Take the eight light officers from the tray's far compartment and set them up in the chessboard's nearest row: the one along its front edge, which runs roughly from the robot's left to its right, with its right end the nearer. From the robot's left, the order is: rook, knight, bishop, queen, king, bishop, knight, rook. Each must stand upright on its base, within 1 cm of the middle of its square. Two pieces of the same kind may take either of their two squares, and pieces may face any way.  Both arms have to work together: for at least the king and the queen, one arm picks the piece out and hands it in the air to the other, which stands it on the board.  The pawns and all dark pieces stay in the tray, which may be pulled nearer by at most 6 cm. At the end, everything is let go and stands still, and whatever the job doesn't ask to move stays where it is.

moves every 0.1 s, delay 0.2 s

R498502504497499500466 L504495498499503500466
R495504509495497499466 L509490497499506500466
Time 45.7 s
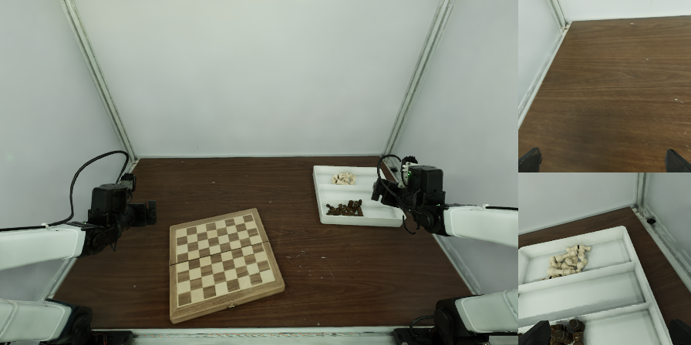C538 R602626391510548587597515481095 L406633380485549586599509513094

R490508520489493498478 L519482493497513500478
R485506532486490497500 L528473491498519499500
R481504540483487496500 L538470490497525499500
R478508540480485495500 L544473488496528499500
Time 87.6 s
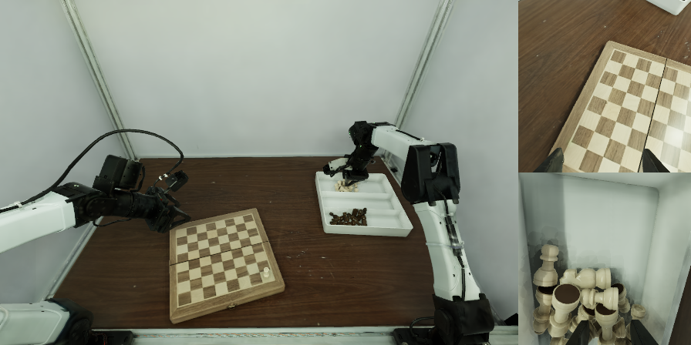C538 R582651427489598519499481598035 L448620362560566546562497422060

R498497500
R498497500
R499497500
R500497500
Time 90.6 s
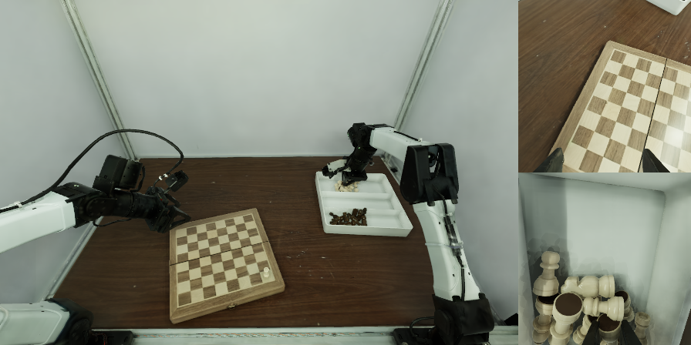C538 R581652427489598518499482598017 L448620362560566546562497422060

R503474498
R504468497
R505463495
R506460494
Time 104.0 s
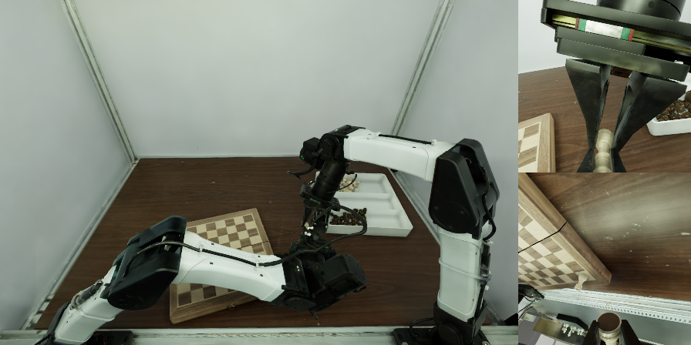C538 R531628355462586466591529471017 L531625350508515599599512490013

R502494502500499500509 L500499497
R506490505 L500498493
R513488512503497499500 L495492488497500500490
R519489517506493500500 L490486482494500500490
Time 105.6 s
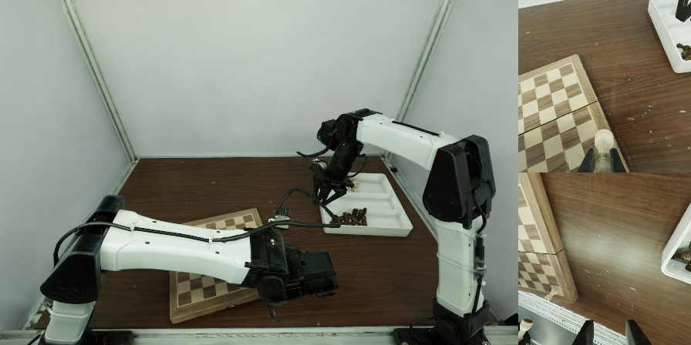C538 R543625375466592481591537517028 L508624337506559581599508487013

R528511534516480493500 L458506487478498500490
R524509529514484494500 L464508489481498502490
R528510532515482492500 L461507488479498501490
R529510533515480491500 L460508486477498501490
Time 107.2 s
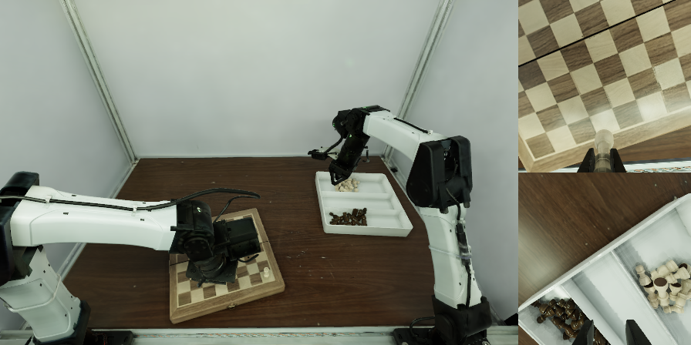C538 R564632408488599509559500581028 L476637327501595530600502491013

R525507524507486487500 L495501500
R524507523506487488500 L495501500
R523508519505490489500 L496500500
R521509516504493490500 L498498500
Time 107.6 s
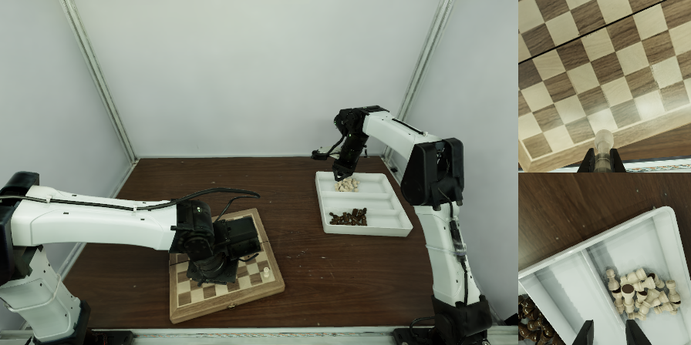C538 R568634415493599514544490589028 L476637326501596529600501491013

R519510513504495492500 L499498500
R517510513504497493500
R516510512503497493500
R517512510502498493500
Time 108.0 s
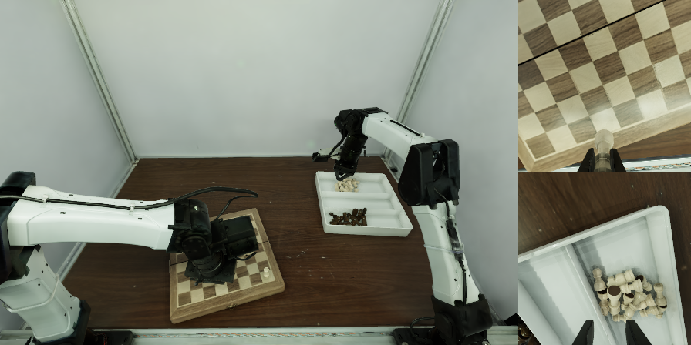C538 R570636418496599516537486592028 L475637326502596529599501490013

R516514507501499494500
R515513507501500494500
R515511506501500494500
R515511504500501494500
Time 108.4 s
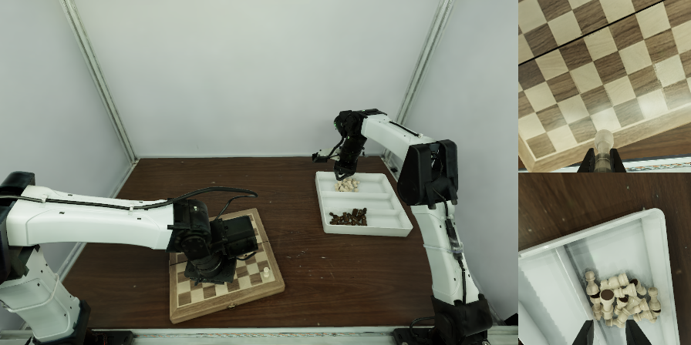C538 R571638420497598518535484592028 L475637326502596529599501490013

R515511503500501494500
R515510502500501495500
R515509502500501495500
R515509501499501495500
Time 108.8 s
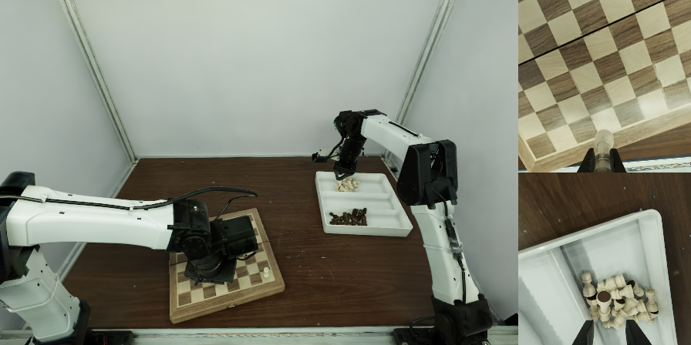C538 R571638420497598519534483592028 L475637326502596529599501490013

R513506501500501495500
R509504502500500496500
R504504500
hold
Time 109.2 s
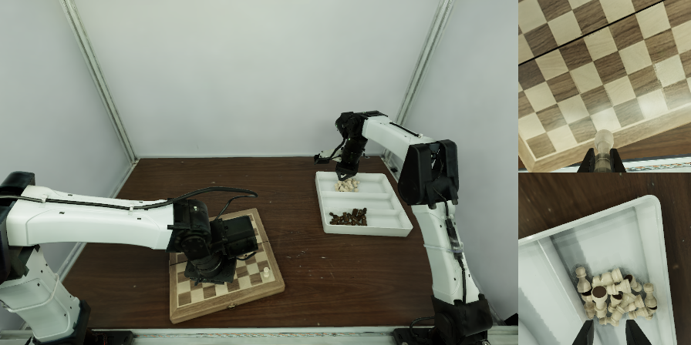C538 R574640421501598519535482592028 L475637326502596529599501490013

hold
hold
hold
hold
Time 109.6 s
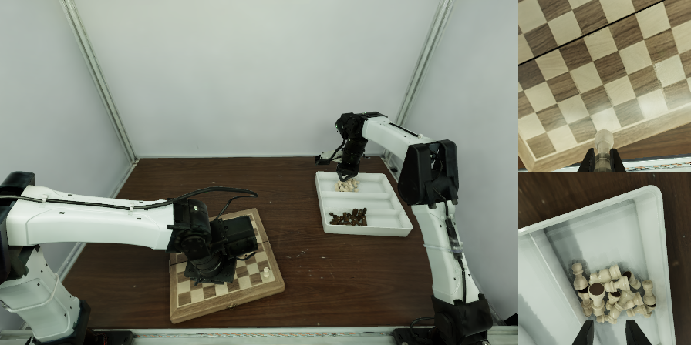C538 R575640421503598519534482592028 L475637326502596529599501490013

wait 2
R499500500501500501500 L500502500
R499500500502500502500 L501504500
R500500500504500504500 L502509500501500501490
R500494502508500505500 L503512501
R500485505512500507500 L503516501
R499473509516500508500 L503519501501500502490
R498467513518500509500 L503519501
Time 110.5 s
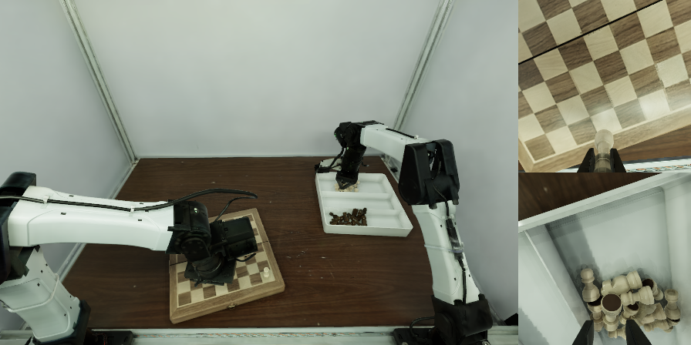C538 R576648418503599515534485593028 L475638326502596529599501490013

R497470513516500508500 L503517501
R496476512513500507500 L503512501
R496481511510500505500 L503509501
R496485509508500504500 L503507501
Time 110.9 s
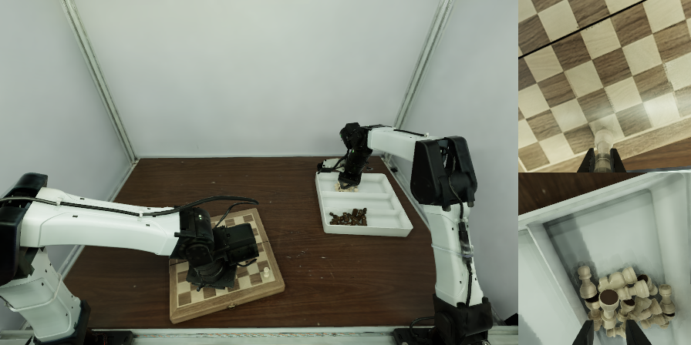C538 R576647418498597524535478591028 L475642326501596528599502490013

R497487507507500504500 L502507500
R497489506507500504500 L501506500
R496490505506500503500 L501506500
R496488506506500503500 L501506500
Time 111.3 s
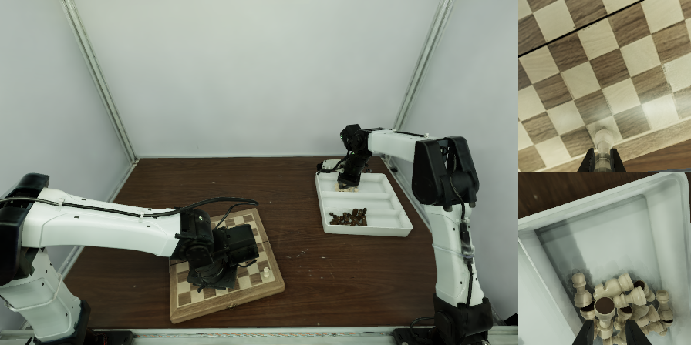C538 R576649419497596527536476590028 L475643326502596529599501490013

R496486507507500503500 L501506500
R496488506506500503500 L500505500
R496489504505500503500 L500502501
R496487504505500503500
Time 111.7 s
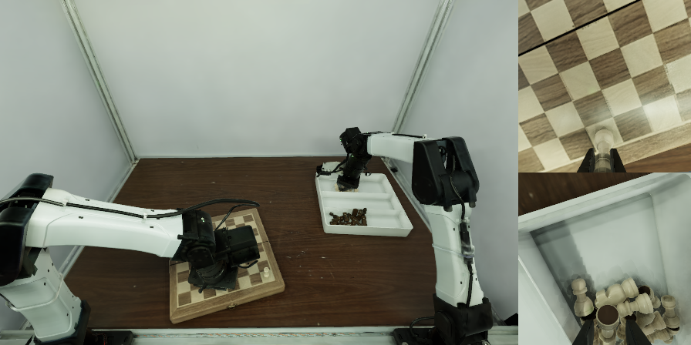C538 R576651420497596528536475590028 L475644327501596528599502490013

R496487502504500503500
R496487502504500503500
R497487502504500503500
R497487502504500502500
